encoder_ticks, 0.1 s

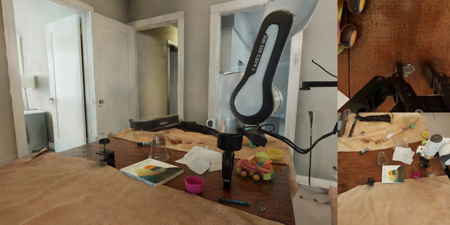R joints -7 12 1 -155 -3 168 -18, 404 -37 12, 1 0 -100, -26 96 0, 37. Camera 203 552 315, 59 -80 -12, -80 -59 -1
1969,2189,2060,289,2016,3958,1845,37

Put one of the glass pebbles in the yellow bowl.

1969,2188,2060,289,2017,3958,1844,4
